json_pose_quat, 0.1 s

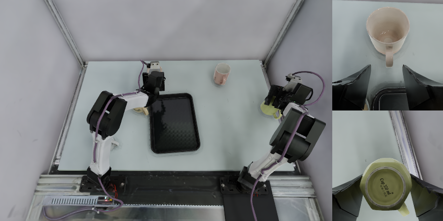R 394 -511 101, 79 -15 -60, -24 -97 -7, 78. L 518 98 91, 90 6 -42, 6 -100 -1, 57. Camera -178 4 947, 52 3 -86, 2 -100 -2
{"right": {"position": [0.394, -0.511, 0.101], "rotation": [0.022, 0.885, -0.124, 0.447], "gripper": 0.078}, "left": {"position": [0.518, 0.098, 0.091], "rotation": [0.019, -0.843, -0.022, -0.537], "gripper": 0.057}}

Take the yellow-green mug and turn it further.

{"right": {"position": [0.432, -0.435, 0.160], "rotation": [-0.115, 0.855, -0.152, 0.483], "gripper": 0.037}, "left": {"position": [0.492, 0.085, 0.150], "rotation": [-0.062, -0.832, 0.051, -0.549], "gripper": 0.058}}
